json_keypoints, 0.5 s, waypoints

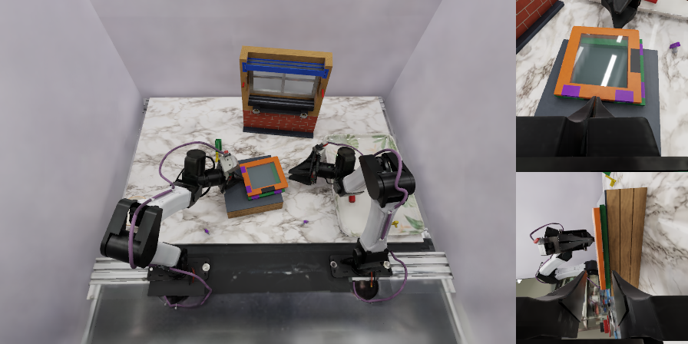R 316 -93 87, 27 96 -12, -3 -11 -99, 36. L 290 96 101, 33 -88 -33, -94 -35 -1, 0. Camera -167 47 949, 50 -1 -87, -2 -100 0
{"right": {"points": [283.9, -207.5, 101.1, 317.3, -89.7, 114.4, 315.4, -96.1, 59.2]}, "left": {"points": [249.8, 202.1, 141.0, 280.3, 92.7, 100.9, 299.0, 99.7, 101.1]}}

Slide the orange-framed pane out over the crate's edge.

{"right": {"points": [282.9, -207.4, 100.0, 317.7, -90.0, 113.6, 316.1, -96.4, 58.3]}, "left": {"points": [254.4, 187.8, 138.1, 286.1, 79.1, 97.0, 304.7, 86.4, 97.1]}}
